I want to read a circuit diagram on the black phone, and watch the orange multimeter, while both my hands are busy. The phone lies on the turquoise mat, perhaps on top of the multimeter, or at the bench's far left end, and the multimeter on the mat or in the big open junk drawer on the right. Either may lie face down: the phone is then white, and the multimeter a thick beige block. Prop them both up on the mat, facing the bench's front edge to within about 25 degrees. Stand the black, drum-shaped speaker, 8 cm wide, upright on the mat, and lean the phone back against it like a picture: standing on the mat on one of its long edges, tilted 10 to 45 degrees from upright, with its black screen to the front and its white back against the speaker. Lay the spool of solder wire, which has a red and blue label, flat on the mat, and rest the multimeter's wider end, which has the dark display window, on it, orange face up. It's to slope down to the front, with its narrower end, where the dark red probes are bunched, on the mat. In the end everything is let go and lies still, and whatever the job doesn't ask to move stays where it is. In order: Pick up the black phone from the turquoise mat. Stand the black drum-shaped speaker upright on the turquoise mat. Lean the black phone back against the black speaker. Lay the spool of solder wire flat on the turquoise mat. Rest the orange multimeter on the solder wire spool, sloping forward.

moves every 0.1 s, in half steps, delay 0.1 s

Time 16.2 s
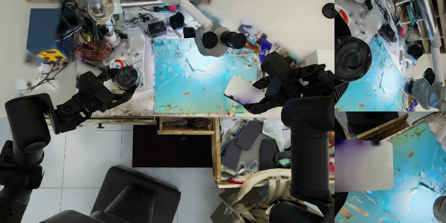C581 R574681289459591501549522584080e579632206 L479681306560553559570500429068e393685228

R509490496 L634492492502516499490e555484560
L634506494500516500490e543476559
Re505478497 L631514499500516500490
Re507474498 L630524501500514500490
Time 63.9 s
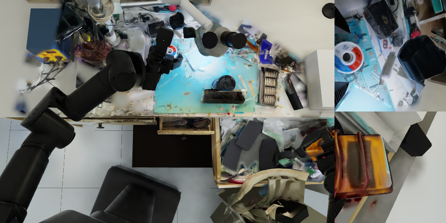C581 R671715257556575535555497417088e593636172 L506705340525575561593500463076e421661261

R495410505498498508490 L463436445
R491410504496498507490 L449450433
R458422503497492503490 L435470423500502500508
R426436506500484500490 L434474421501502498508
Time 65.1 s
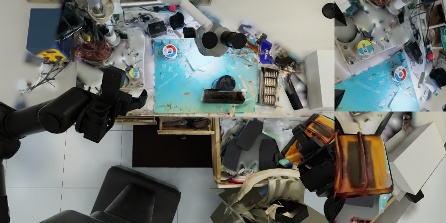C581 R626687261543577547578496437088e596623152 L475685301525575561593499463094e381661252

R385500530498482501490e499526518 L499500498e483472510
R381502535498482501490 Le482466514
R385500538499482502490
R387498539499482502490
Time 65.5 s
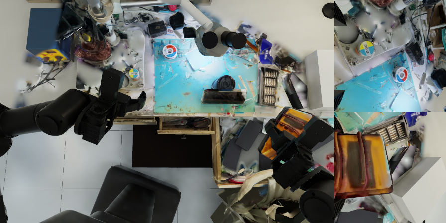C581 R603687267537578551584495447088e596627156 L474685301525575561593499462094e378657254

R389498539499484502490
R386500541498484501490 Le485468511
R385502538498484501490 Le484464512
R385500538498482501490e481548565
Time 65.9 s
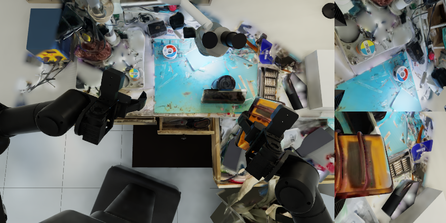C581 R581686275530579553590495456088e594633166 L474685301525575561593499462094e378655254

R387500539498484501490e476550568
R387500539499484504490
R391500538499484502490 Le489472510
R391502538498484501490 Le487468511
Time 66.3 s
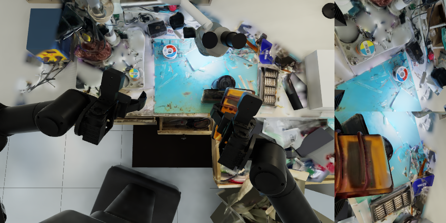C581 R559686283523580556594496466088e589641181 L475685301525575561593499462094e377654255

R390504542498484501490 L497500503
R391506544498484501490
R398510552498486499490
R402514557498486499490
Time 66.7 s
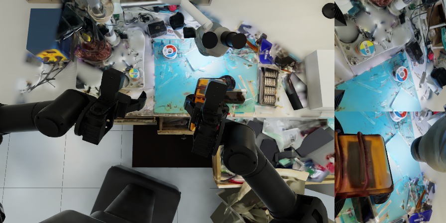C581 R537687292516581557597497477088e581645196 L475685301525575561593499462094e376650256

R412522568498488499490e442490580 Le492472508
R422526577498488501490e439484577 Le491470510
R438530587496492499490
R448536590496494499490
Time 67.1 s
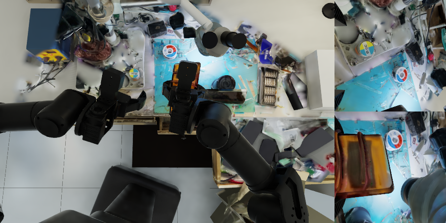C581 R519691307510582557599498485088e568645212 L474685301525575561593500462094e375647257

R455538592498494499490
R462538589498494499490
R472530569 Le494478507
R481520551497498497490 Le494476507
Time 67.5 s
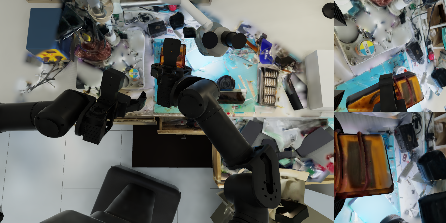C581 R508698327507582556600498490088e552641225 L475685301525575561593499462094e375646258

R493512525
R500502508
R502504499
hold
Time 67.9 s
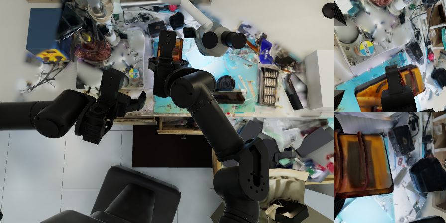C581 R508700330507583556600497490088e546639228 L474685301525575561593500462094e375645258

hold
hold
hold
hold
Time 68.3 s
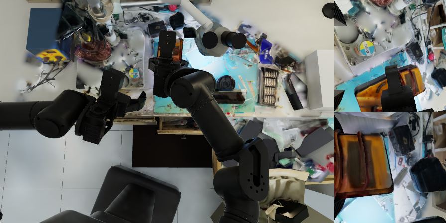C581 R507700330508583556600497491088e546639228 L474685301525575561593499462094e374644258

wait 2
R500520508
R500540516
R501542511
R503532503498502501490
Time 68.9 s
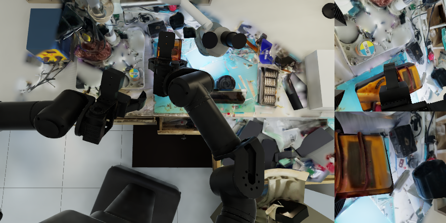C581 R507704332507583556600497492088e544639229 L474685301525575561593499462094e374644258

R503516503
R501504502
R501500502500500500514
R499498502500500500507
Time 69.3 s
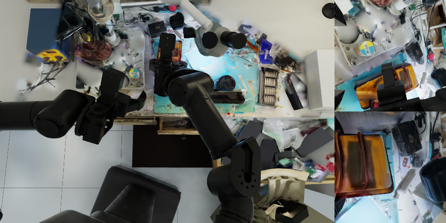C581 R507708332507583555600498491088e542640229 L474685301525575561593499462094e374644258

R501498502500500500506
hold
hold
hold
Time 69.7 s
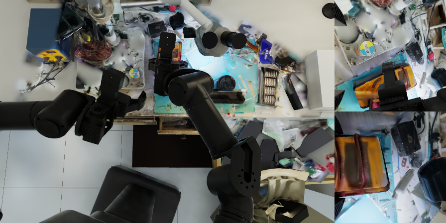C581 R507707332507583555600498491094e542640229 L474685301525575561593499462094e374644258

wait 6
R499476489
R497452479
R500424469
R500412461
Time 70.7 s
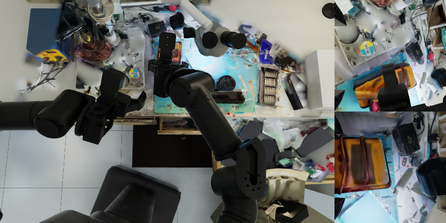C581 R508702329508584554600497491094e546639227 L474685301525575561593499462094e374644258

R521420443
R540434428
R559452416
R558456414
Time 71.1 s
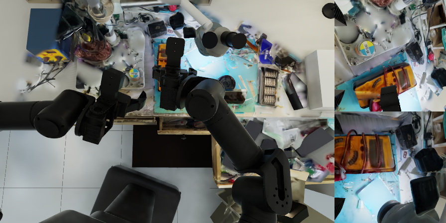C581 R515686314507584554600497491094e562639219 L474685301525575561593499462094e374644258

R560456412
R560456412
R560456414
R559458416e570466421
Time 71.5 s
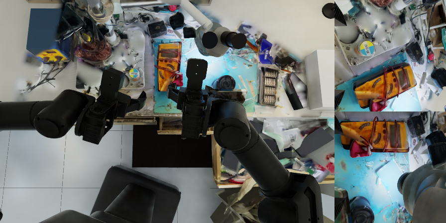C581 R528678296507584554600498491094e577638205 L474685301525575561593499462094e374644258

R546466435e556462436
R537474454
R515488475
R506494491
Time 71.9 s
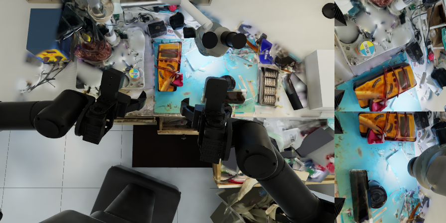C581 R535673286507584554600498491094e586633196 L474685301525575561593499462094e374644258

hold
hold
hold
hold
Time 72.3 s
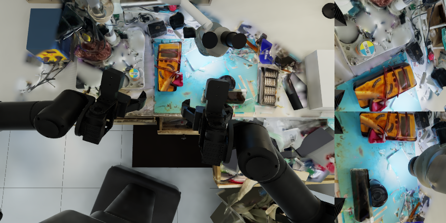C581 R535673286507584555600498491094e586633195 L474685301525575561593499462094e374644258

hold
hold
hold
hold
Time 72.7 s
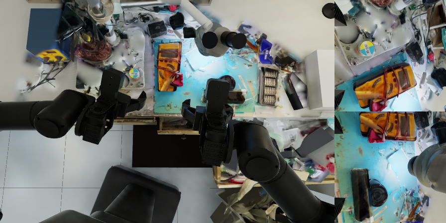C581 R535673286507583555600498491094e586633195 L474685301525575561593499462094e374644258

hold
hold
hold
hold
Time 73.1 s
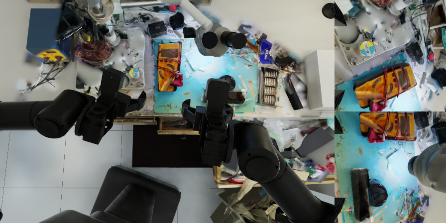C581 R535673286507583555600498491094e586633195 L474685301525575561593499462094e374644258

hold
hold
hold
hold
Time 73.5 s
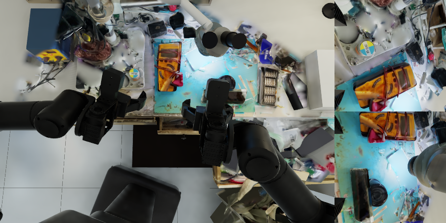C581 R535673286507583555600498491094e586633195 L474685301525575561593499462094e374644258

done
